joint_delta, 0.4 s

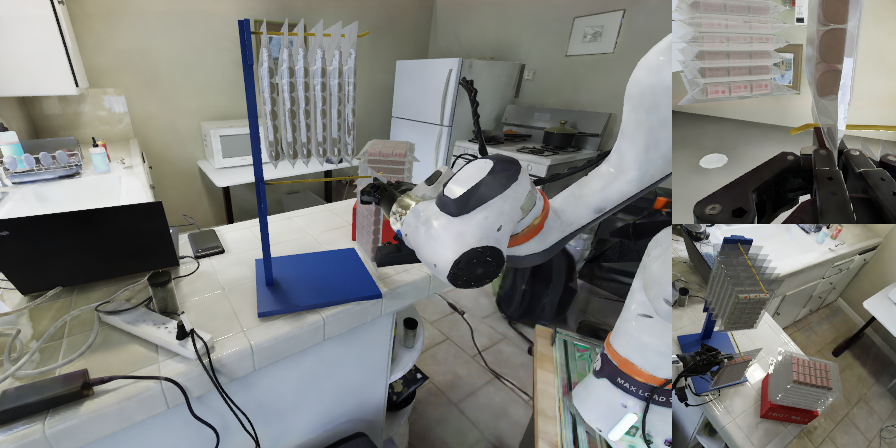R joints -11 -18 41 -146 -92 110 133, 521 36 254, 70 -72 0, 72 70 0, 5. Camera 264 652 466, 46 -78 -42, -86 -51 0

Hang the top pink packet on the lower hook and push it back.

R487592539576486440491495
